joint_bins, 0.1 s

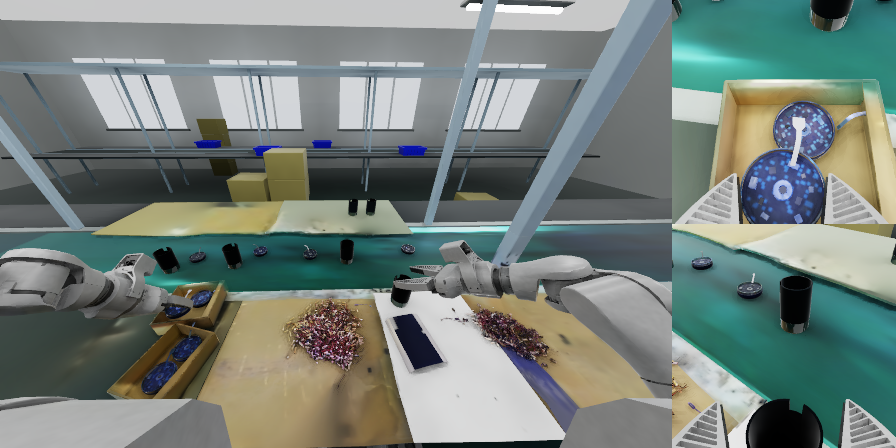R joints -92 -37 25 -141 21 -60 47, 324 -203 126, 61 54 -58, 67 -75 0, 87. L joints 132 64 -62 -121 -108 59 35, 249 506 76, 51 9 -86, 17 -99 0, 62. Base. Camera -121 26 574, 87 0 -49, 0 -100 0

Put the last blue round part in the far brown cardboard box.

130 127 130 126 130 124 129 188 128 128 130 128 131 127 126 46 128 128 128
